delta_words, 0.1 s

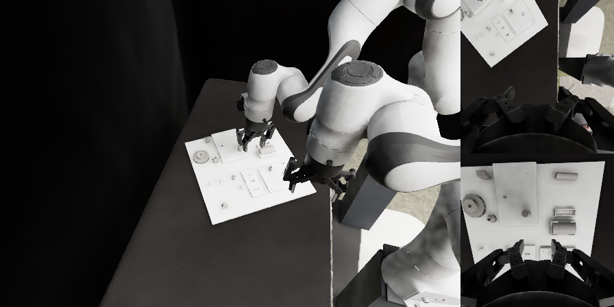R 82 794 730, -4 100 1, 95 3 32, 54. L 190 585 388, 0 100 1, 97 0 -26, 85. Camera 890, 0 75 66, 100 0 0

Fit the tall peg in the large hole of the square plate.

R left 28 down 1 away 31 tipnear 1 ccw 1 tipright 2 open 1
